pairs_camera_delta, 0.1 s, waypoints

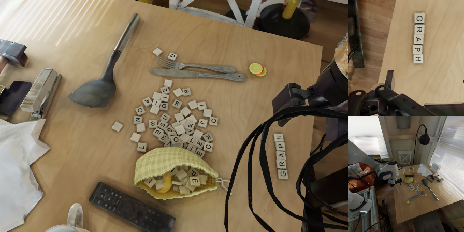R 237 14 453, 1 45 89, -100 -6 4, 88. Camera 539, -1 -45 -89

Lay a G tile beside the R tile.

done
